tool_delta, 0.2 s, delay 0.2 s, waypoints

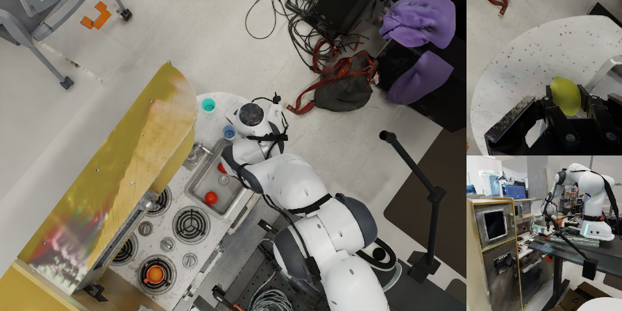R 55 1449 290, 3 100 1, 1 1 -100, 40. Camera 1562, 0 99 15, 100 0 0

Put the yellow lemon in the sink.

R477562494501503523460
